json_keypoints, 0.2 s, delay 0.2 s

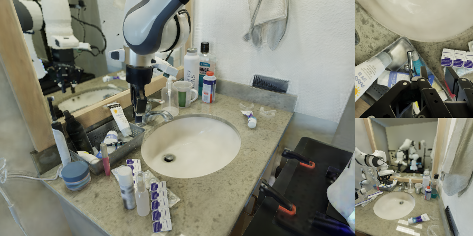R 604 162 143, 3 13 -99, -85 53 4, 32. Camera 112 575 504, 54 -68 -50, -78 -62 0
{"arm": {"points": [600.9, 146.9, 262.1, 626.2, 148.5, 142.0, 582.4, 175.7, 144.3]}}

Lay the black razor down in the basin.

{"arm": {"points": [635.9, 158.7, 248.2, 665.9, 165.4, 129.3, 619.9, 189.2, 130.3]}}
